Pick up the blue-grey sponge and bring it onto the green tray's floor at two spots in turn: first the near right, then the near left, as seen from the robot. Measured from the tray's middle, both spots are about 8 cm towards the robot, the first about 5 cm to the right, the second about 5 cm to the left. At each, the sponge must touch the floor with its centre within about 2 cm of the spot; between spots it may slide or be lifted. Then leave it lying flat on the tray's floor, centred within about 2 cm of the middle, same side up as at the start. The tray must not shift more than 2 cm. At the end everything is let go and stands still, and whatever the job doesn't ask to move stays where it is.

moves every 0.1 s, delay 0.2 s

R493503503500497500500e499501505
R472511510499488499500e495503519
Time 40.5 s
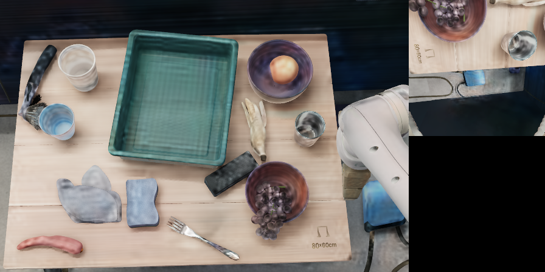C570 R573779338503599511498511401153e584680244

R442524518498477499500e488507538
R413534521497467499500e480511556
R393540517496459498500e470513567
R378544509496453498500e459514573
R371546497496449498500e448515574
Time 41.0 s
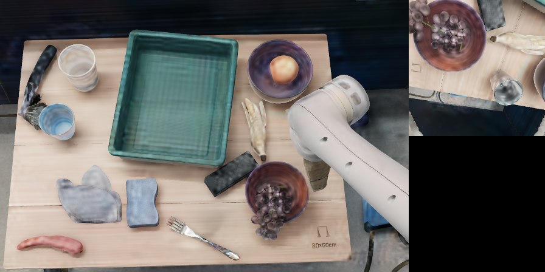C570 R548789345501600509535508407153e578682259

R373545483496448498500e440515570
R381542472497451498500e436515562
R396537465497455499500e436514552
R414530462497461499500e441511540
R438522467498471499500e452508528
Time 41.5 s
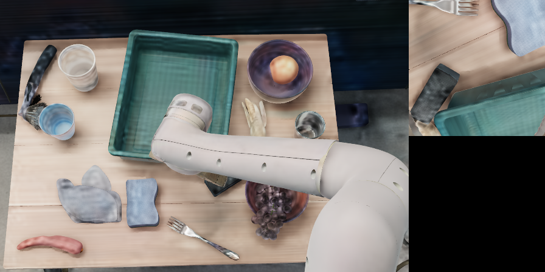C570 R487810340499600503594502467153e554689291

R463514478498482499500e470505516
R486506491499493500500e487503507
R497503498
hold
hold
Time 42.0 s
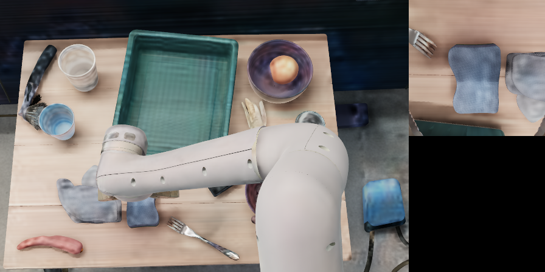C570 R465818329499600500600501503153e536693303

hold
R501507500500499499460
R501512500500499499460
R500515499500500500460
R500515499500500500469
R500513499500500500482
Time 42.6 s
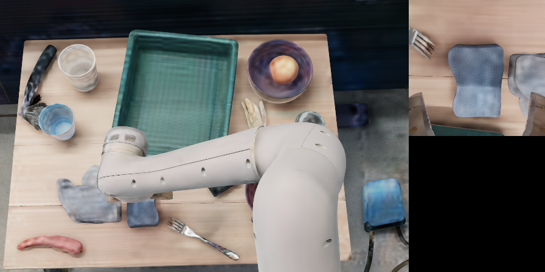C570 R465821329499600500600501503114e535694304

R500513499500500500494
R500514499
R500515499
R500510499
R500506499
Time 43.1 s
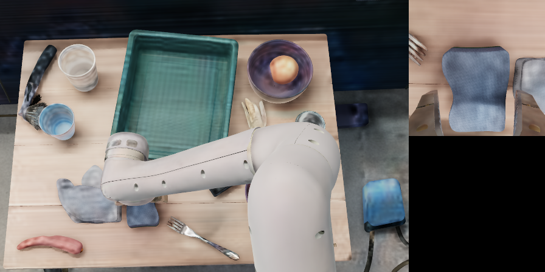C570 R465828329499600501600501503090e534698306

R500505499
R500504499500500500460
R500502500500500500460
R499501500500500500474
R500501500500500500477
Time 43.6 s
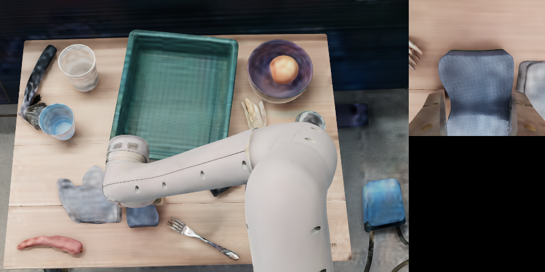C570 R465830329499600501600501503074e534699307

R500500500500500500477
R500500500500500500477
R500483500
R500466500
R499451502
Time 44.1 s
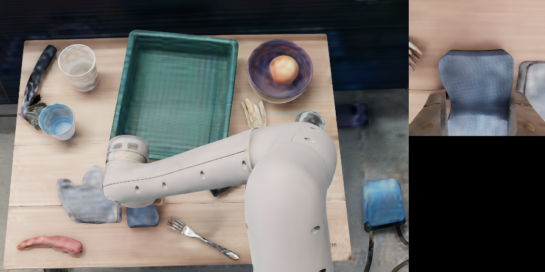C570 R465830329499600500600501503073e534698307

R500445502
R508450516501503501490
R517460528501505501490
R515479520501504500490
R506492507
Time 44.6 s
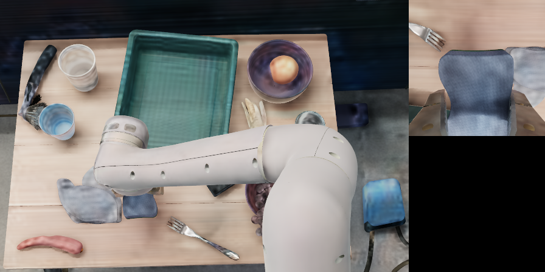C570 R468806333499600500600501501073e538688298

hold
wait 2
R503499509e503504502
R510498532500502501490e509514506
R524499557500505501490e516527510
R543503570500508501490e523536512
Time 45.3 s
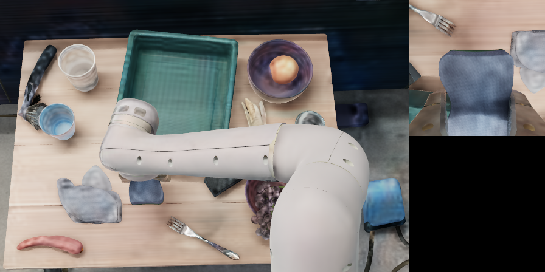C570 R471803340499600501600501500073e543690297

R558508569500509500490e526539510
R561510555499509500490e524535507
R543509532498507500490e516524504
R519506512499503500490e507511502
R503503502
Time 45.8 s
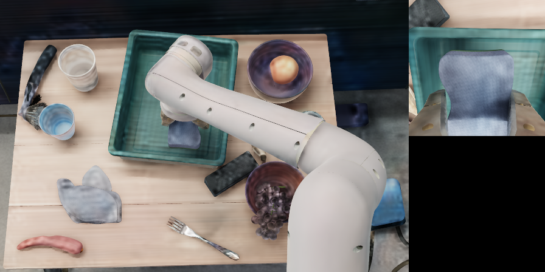C570 R493804369499600501599501489073e551702301

hold
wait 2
R500523501e500513506
R500566501e500538516
R500578496e500545517
R500547492e500527510
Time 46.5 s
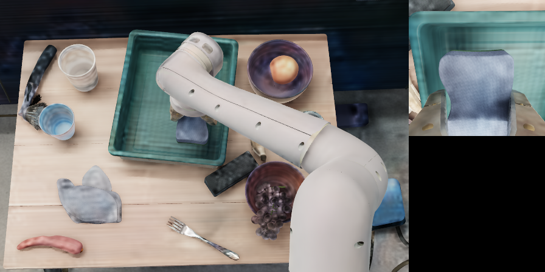C570 R496812372499600502599501487073e553707303

R501512496
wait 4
R500502500
R500504500
R501506500
R501506500
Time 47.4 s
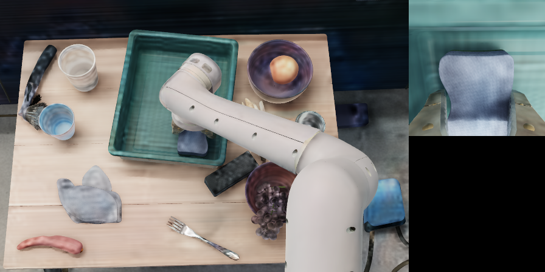C570 R496828370499600501599501487073e553718306

R500506500
R499506500
R499505500
R499503500
hold
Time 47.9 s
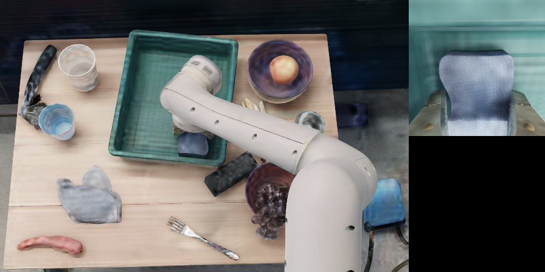C570 R496830370499600501599501487073e553719307

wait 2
R500497500
R500493500
R480482501
R460472503
R460480503
R475494502
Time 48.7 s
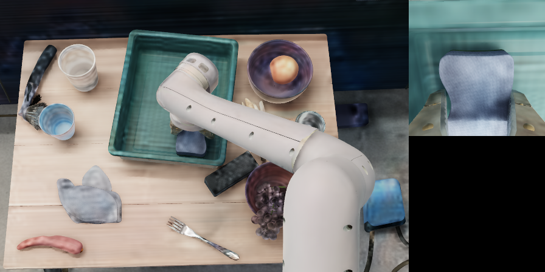C570 R490825371500600500599500486072e550718308

R484501501
R484501501
R484501501
R487501501
R488504501
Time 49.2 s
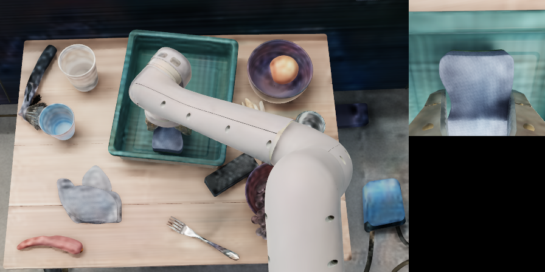C570 R481824371499600500599501487072e543717311

R488507501e487500506
R487508501e486500506
R487507501
R486507500
R492508500
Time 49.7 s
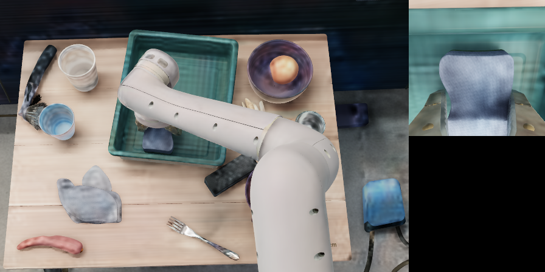C570 R475826372499600501599501487072e538718313

R497509500
R500507501
R500505501
R500503501
R500502500
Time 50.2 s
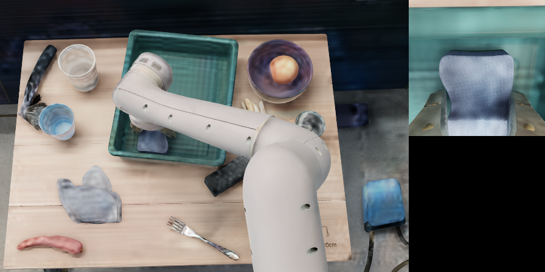C570 R472830372499600500599501487072e535720315

R500498500
R500494500
R510483515
R521474530
R519482528
R511495516
R507501511
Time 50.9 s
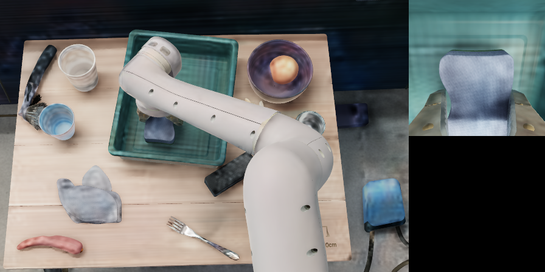C570 R477824379499600500599501488072e536719314

R507501511
R506501509
R506501508e495498502
R503501505e495496502
R503500506
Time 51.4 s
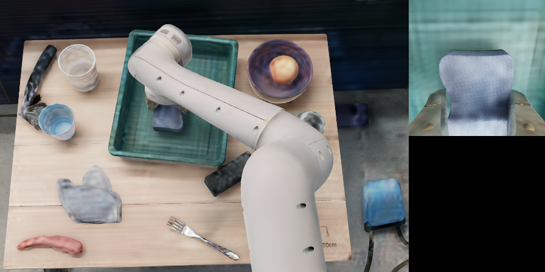C570 R482824385499600500599501487072e535721315

R502501506
R503503506
R502503504
R502503504
R502503504
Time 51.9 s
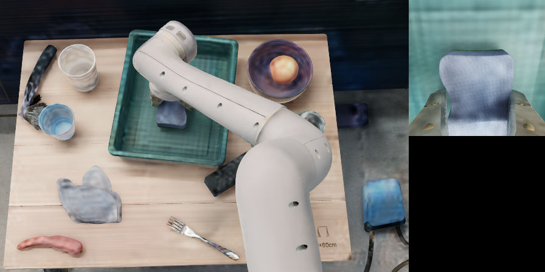C570 R484825388499600501599501487072e534721316

R501502503
R501502503
R501502504
R501502503
R501501502e496497501
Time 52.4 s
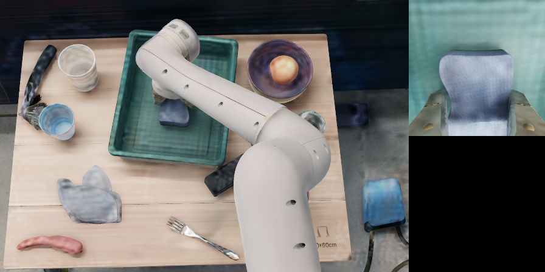C570 R485827390499600501599501487072e534722317

R500502501e496497501
R500502501
R498504499
R499505499
R499505499
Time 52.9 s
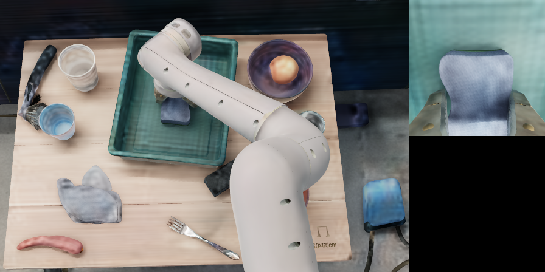C570 R486828391499600501599501487072e533722317

R499504500
R499503500
hold
hold
hold
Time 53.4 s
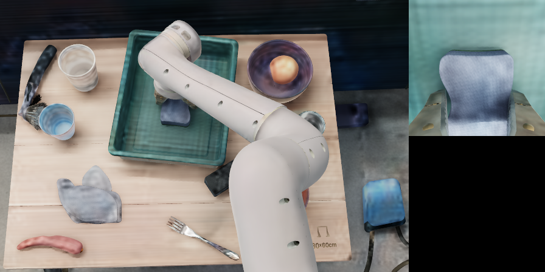C570 R486830391499600500599501487072e532723317

R499500499500500500529
R499499499500500500529
R499498499500500500521
R500497500
R500481500
R500465500
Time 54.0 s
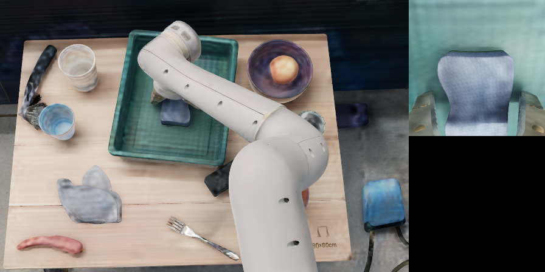C570 R486830391499600501599501487099e532723317

R501448500
R504441499
R515440495
R524443491
R519465495e511473486
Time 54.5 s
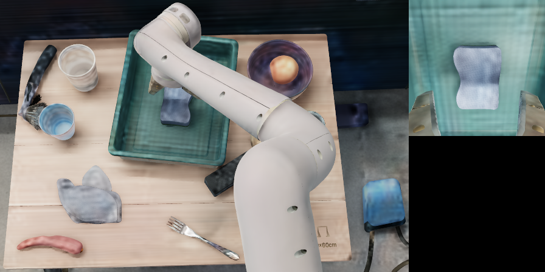C570 R486810390499600500599501487099e534713314

R508486499e502486494
R502497499
R499497499
R499497500
R499498500
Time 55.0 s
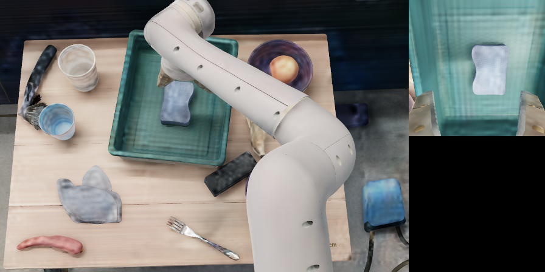C570 R492799388499600501599501487099e538705309

hold
hold
hold
hold
hold
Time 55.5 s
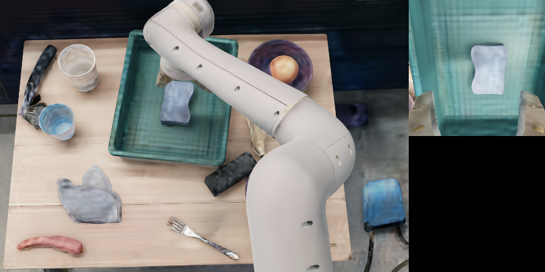C570 R492799388499600501599501487099e538704309

hold
hold
hold
hold
hold
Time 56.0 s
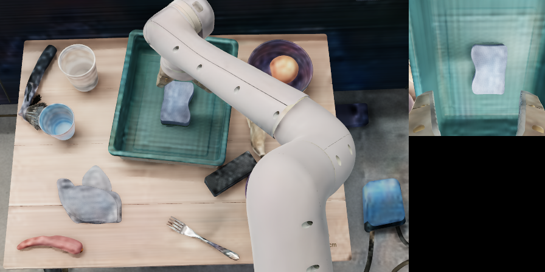C570 R492799388499600501599501487099e538704309

hold
hold
hold
hold
hold
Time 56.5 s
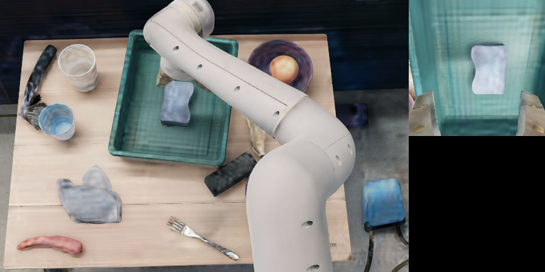C570 R492799388499600501599501487099e538704309

done
